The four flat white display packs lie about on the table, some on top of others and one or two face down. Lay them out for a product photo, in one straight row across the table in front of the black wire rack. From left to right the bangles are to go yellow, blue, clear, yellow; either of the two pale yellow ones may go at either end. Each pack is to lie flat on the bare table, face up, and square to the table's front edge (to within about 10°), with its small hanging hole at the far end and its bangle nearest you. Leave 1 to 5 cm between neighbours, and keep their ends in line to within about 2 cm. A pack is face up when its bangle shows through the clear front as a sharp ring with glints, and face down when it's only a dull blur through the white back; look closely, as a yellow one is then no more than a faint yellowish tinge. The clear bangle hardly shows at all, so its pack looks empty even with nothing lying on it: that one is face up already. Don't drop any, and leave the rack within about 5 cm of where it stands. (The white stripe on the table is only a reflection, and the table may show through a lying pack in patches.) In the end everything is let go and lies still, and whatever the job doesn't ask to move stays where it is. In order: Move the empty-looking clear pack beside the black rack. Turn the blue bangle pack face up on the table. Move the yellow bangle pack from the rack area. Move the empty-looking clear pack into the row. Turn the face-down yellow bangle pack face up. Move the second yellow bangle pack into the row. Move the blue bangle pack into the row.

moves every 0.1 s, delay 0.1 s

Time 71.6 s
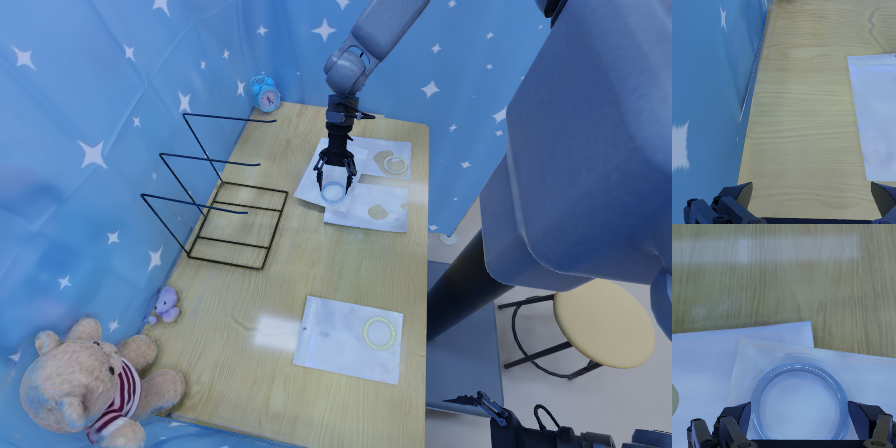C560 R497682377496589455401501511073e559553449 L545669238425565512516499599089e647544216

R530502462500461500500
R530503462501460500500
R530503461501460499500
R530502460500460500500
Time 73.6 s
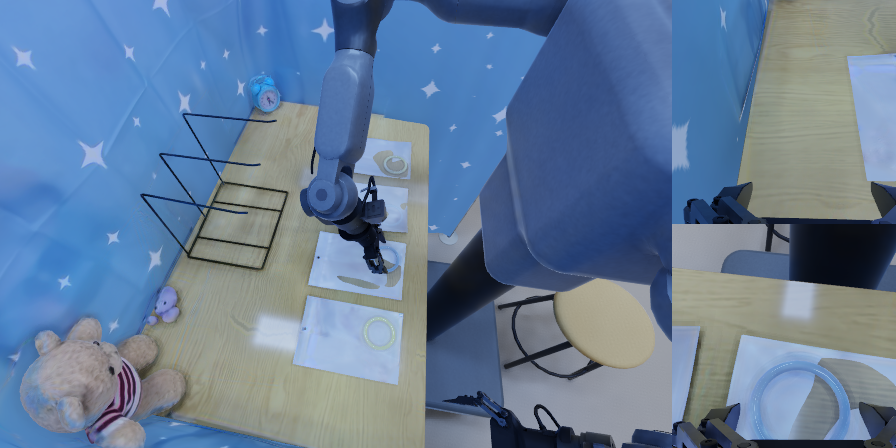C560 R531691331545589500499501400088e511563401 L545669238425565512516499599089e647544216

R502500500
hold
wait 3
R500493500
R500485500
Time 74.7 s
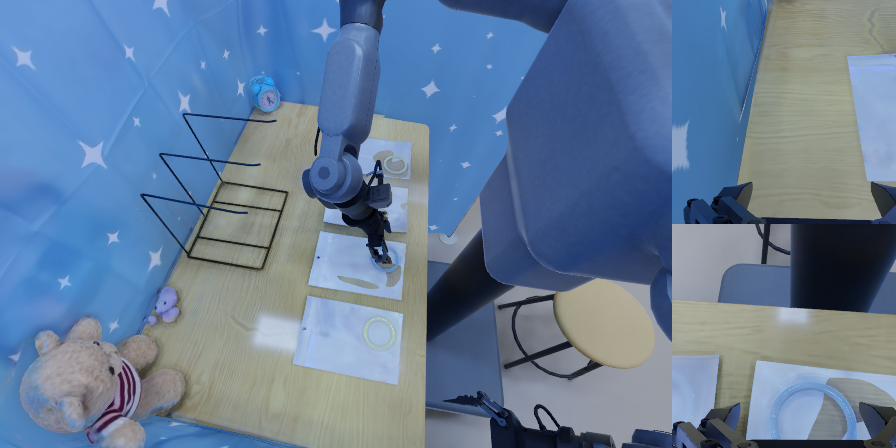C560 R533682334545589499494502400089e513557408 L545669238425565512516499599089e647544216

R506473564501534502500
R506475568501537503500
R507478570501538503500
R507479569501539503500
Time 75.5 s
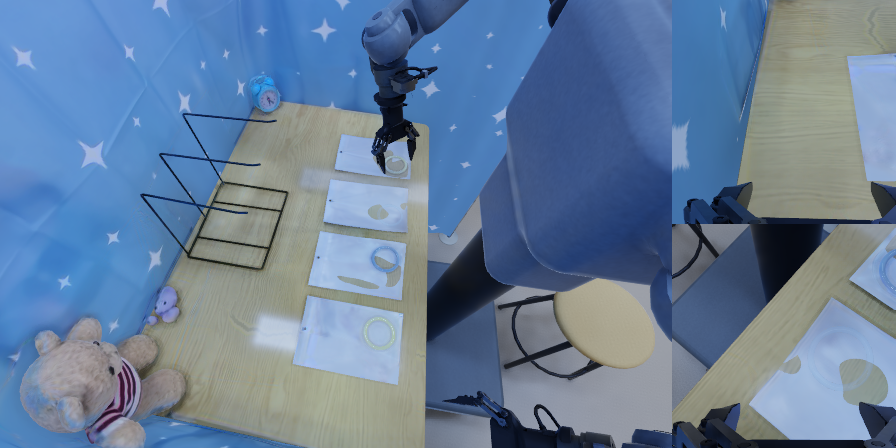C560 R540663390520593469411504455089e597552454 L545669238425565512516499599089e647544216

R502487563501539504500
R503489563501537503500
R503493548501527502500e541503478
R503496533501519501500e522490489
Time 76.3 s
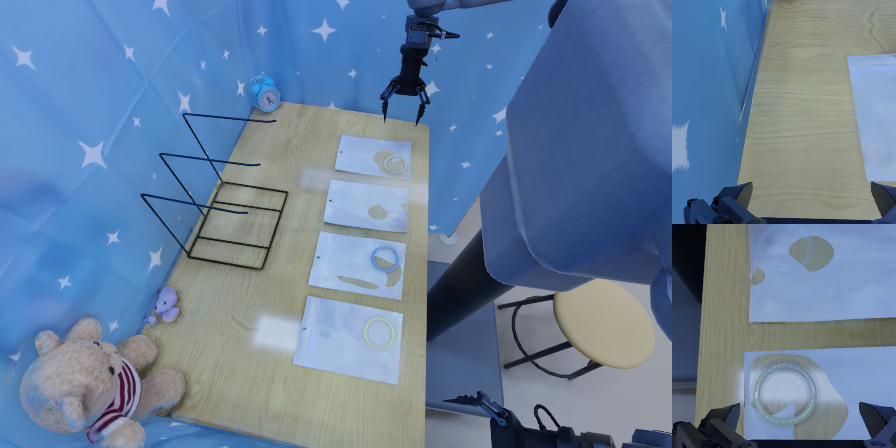C560 R544657421496594467401501515089e637564441 L545669238425565512516499599089e647544216

hold
hold
hold
hold
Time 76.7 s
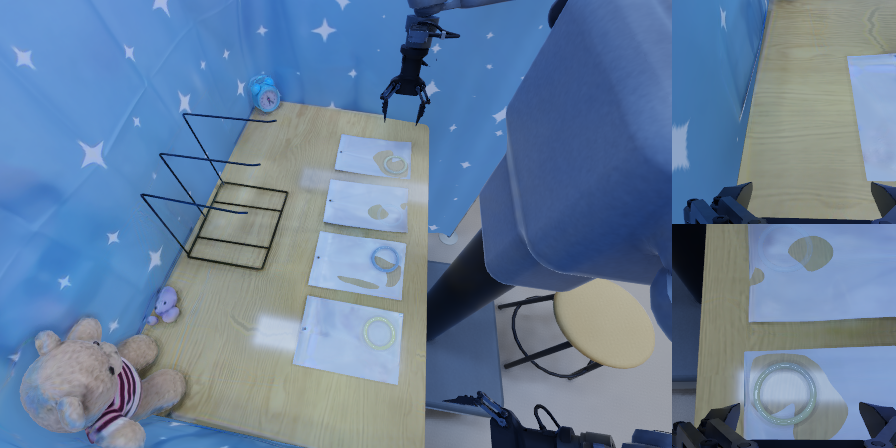C560 R544657421496594467401501516089e637564441 L545669238425565512516499599089e647544216

hold
hold
hold
hold
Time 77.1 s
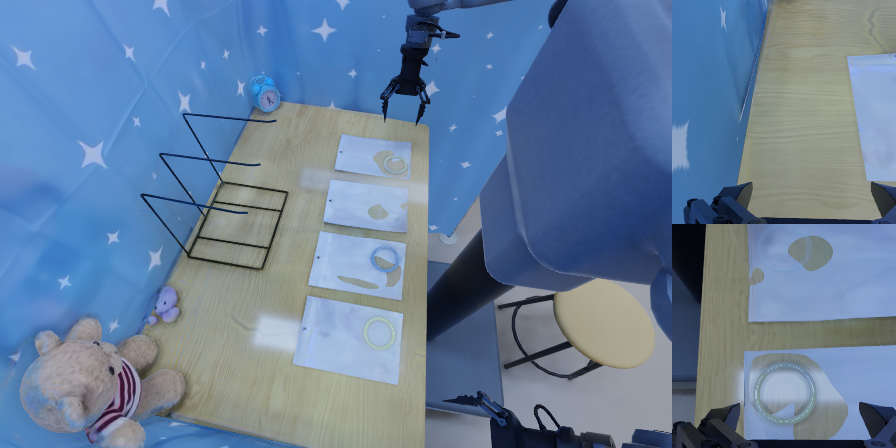C560 R544657421496594467401501516089e637564441 L545669238425565512516499599089e647544216

hold
hold
hold
hold
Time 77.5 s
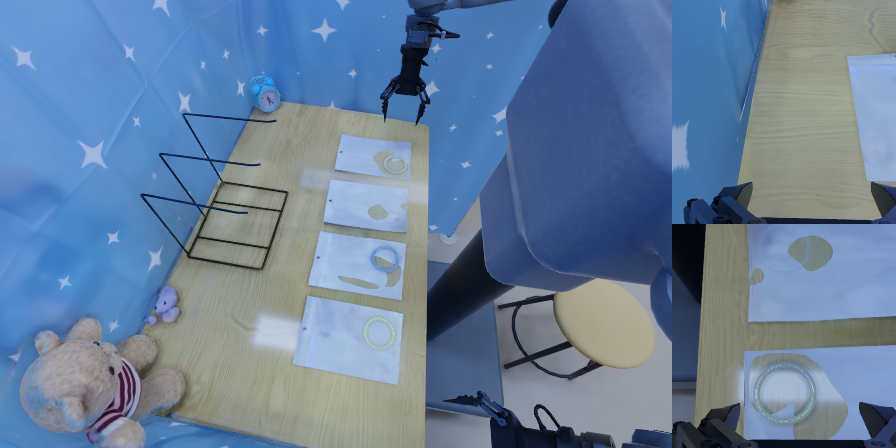C560 R544657421496594467401501516089e637564441 L545669238425565512516499599089e647544216

done
